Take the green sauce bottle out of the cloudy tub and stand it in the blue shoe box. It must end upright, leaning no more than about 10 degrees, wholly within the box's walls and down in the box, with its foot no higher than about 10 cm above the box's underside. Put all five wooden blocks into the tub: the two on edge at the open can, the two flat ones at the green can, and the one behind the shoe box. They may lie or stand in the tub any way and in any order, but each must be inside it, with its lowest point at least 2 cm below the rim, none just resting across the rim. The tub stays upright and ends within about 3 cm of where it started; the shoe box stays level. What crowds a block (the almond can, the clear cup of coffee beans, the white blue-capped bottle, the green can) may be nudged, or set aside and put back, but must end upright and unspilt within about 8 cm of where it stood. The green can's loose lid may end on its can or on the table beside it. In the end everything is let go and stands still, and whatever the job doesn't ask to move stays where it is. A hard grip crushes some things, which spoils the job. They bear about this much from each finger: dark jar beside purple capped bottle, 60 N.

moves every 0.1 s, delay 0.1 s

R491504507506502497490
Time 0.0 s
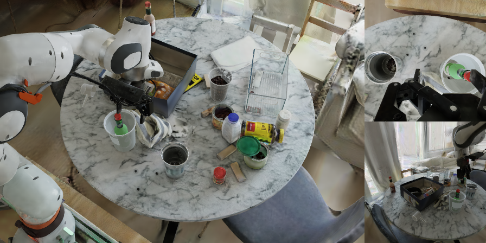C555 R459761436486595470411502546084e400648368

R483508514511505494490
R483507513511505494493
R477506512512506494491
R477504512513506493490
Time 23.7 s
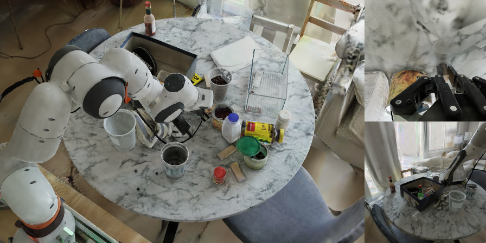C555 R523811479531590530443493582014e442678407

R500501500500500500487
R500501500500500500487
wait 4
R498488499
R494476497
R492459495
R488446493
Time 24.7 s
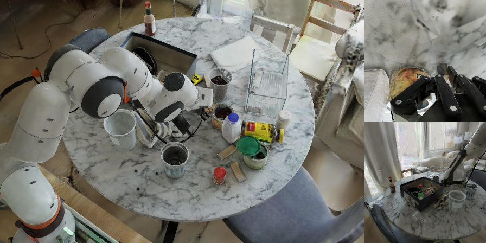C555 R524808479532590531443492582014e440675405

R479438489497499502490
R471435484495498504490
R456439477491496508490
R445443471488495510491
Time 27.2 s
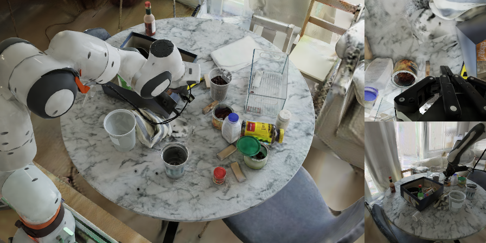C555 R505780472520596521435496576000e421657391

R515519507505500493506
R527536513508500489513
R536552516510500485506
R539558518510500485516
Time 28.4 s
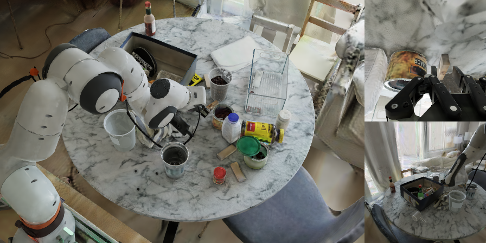C555 R526806481546581537435502576032e440678409

R501500506
R500500505
R499501504
R499501503
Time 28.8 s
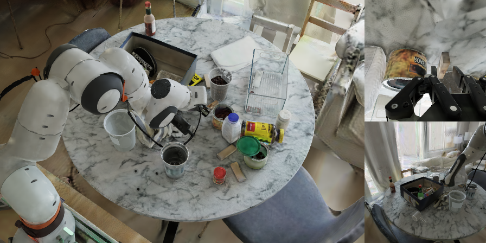C555 R526805482546580538435501576032e441679410

R500501502
hold
hold
hold
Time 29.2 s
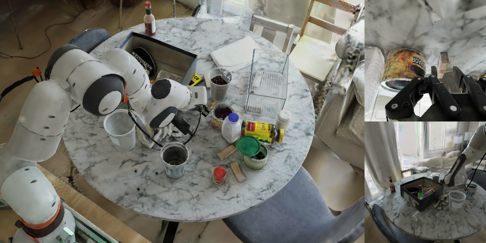C555 R526806483546580539435500576032e442679409

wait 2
R500505501501499501500
R500509502
R501512503502499502500
R501511503
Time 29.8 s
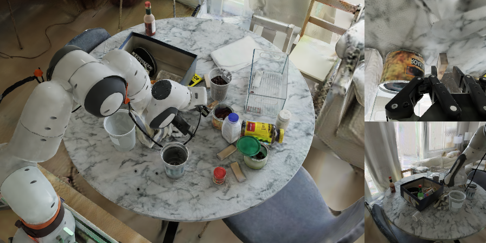C555 R526807483545580539435499576032e443680409

R501511503
R501510503
R500510504
R499510504
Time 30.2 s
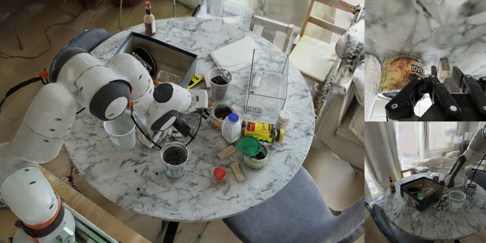C555 R526810483544580540435498576032e445682409

R499507503
R500504502
R500501502
hold
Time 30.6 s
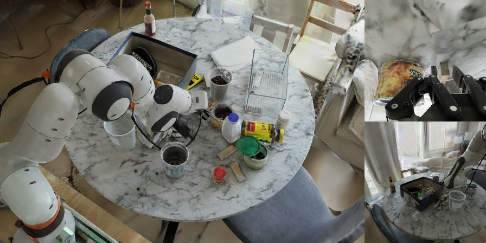C555 R526812484544580540435498576032e446684409

hold
hold
hold
hold
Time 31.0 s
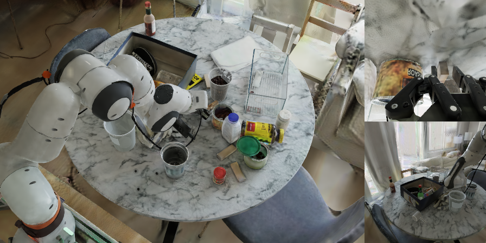C555 R526812485544580541434498575032e446684409

hold
hold
hold
R500501499500501500468
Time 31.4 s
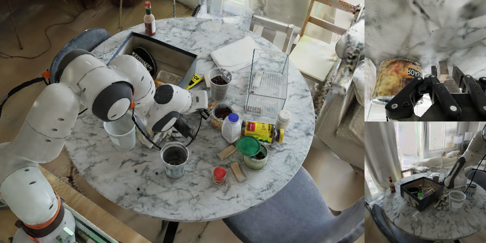C555 R526812485544580541434498575032e446684409

R500501499500501500468
R500501499500500500472
R500500499500500500481
R500500499500500500486
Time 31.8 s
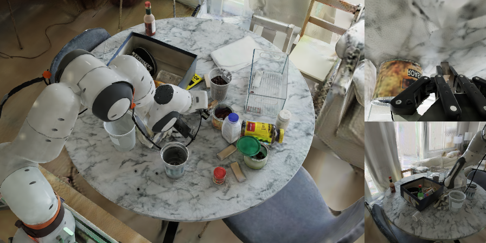C555 R526812485544580541435497576014e446684409

R500500499500500500486
R500500499500500500486
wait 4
R499488495
R498476491
R497458486
R495442482
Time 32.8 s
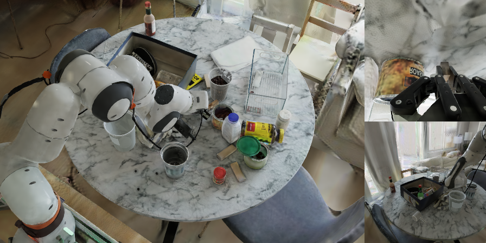C555 R527810484545580541435498576014e446683408

R482433476496499504490
R468431471493498507490
R447435467488496512490
R432440463485494514490
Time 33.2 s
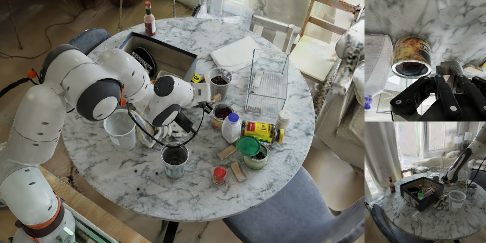C555 R525792479543582539434498575014e437669399

R417448459481492516490
R409454457479492517490
R404459455479492518490
R403460454479492518490
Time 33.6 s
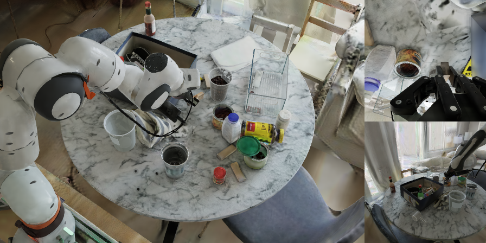C555 R507781471528592527429501571014e422657389

R404461454479492518490
R406461455479492518490
R407461457479492517490
R407462459480492517490
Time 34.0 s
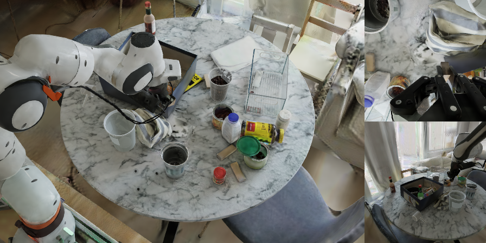C555 R482771459509599508424502565014e407649376

R411465462481492516490
R415468464482492516490
R426475470485493514490
R434481475487495513490
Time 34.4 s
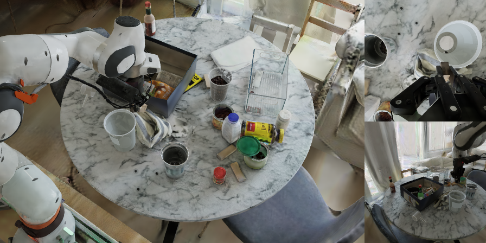C555 R459762448494599487419503558014e398647368

R451495484492497510490
R465507490495498508490
R476508495498499506490
R481505497499499505490
